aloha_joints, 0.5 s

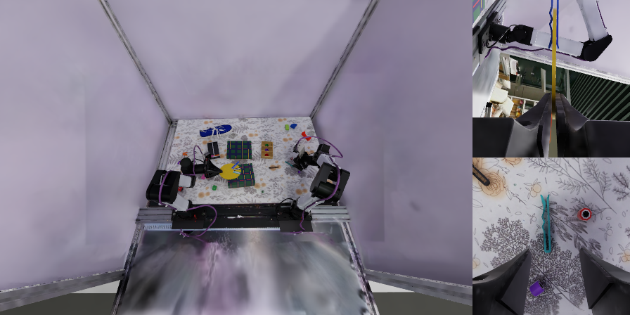R joints -27 91 50 -32 -42 -73, 314 -365 55, 51 50 -70, 77 -63 10, 50. L joints -5 89 15 73 79 -109, 198 114 176, 11 -99 0, 32 3 95, 3. Camera -169 10 958, 50 2 -86, 0 -100 -2
[-0.092, 1.545, 0.264, 1.279, 1.373, -1.901, 0.03, -0.477, 1.584, 0.881, -0.566, -0.739, -1.279, 0.60]

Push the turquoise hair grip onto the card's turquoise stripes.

[-0.092, 1.545, 0.264, 1.279, 1.373, -1.901, 0.00, -0.484, 1.628, 0.913, -0.627, -0.755, -1.240, 0.60]
